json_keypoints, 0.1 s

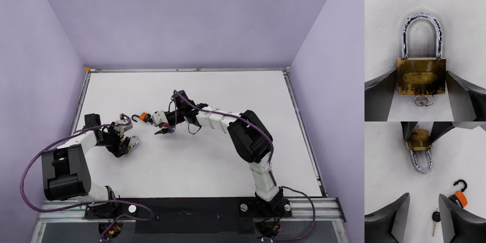R 317 139 109, -22 90 -39, 84 37 39, 43. L 273 291 29, 37 -49 -79, -75 -66 6, 67. Camera -156 7 953, 51 1 -86, 0 -100 -2
{"right": {"points": [342.9, 31.5, 155.3, 290.2, 127.3, 96.7, 343.2, 150.9, 121.4]}, "left": {"points": [228.6, 349.9, 123.9, 240.7, 262.5, 31.6, 305.8, 320.1, 26.6]}}

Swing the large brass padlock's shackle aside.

{"right": {"points": [342.8, 31.5, 155.2, 289.7, 127.2, 96.5, 343.5, 151.0, 121.5]}, "left": {"points": [252.1, 351.0, 151.0, 272.2, 261.5, 70.3, 310.8, 285.2, 66.5]}}
